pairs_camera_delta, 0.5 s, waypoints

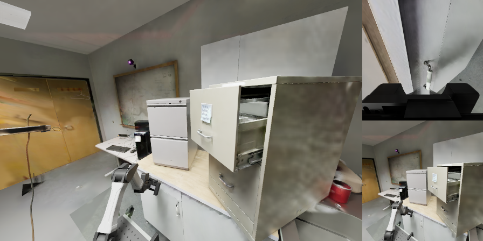R -275 557 1047, 30 34 89, -26 93 -26, 33. Camera 730, -5 -97 -23

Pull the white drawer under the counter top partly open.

position x=-4 y=+15 z=+4 rotation rx=-0.7 ry=+0.4 rz=+1.3
